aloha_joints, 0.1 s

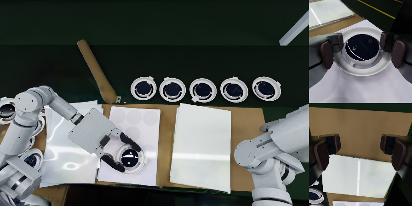R joints 156 -80 -61 -86 140 -144 -148, 371 -611 127, -2 0 -100, -100 0 2, 101. L joints -114 -93 121 -93 -70 104 70, 292 -19 49, -48 -68 -55, -80 59 -4, 101. Camera 280 -169 825, 35 6 -93, 4 -100 -5
[-1.991, -1.626, 2.114, -1.619, -1.219, 1.814, 1.221, 0.99, 2.720, -1.390, -1.071, -1.504, 2.452, -2.522, -2.574, 1.00]

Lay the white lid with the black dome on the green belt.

[-1.988, -1.625, 2.115, -1.622, -1.217, 1.812, 1.217, 0.92, 2.720, -1.390, -1.071, -1.504, 2.452, -2.522, -2.574, 1.00]
